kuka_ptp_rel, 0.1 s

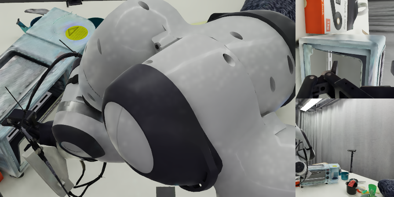R joints 22 14 17 -138 139 140 -72, 422 443 184, 34 85 -41, 17 37 91, 88. Camera -122 144 955, 65 -1 -76, -2 -100 0

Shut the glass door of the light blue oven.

PTP_REL {A1 0.13, A2 0.23, A3 0.02, A4 0.42, A5 0.06, A6 0.23, A7 0.02}
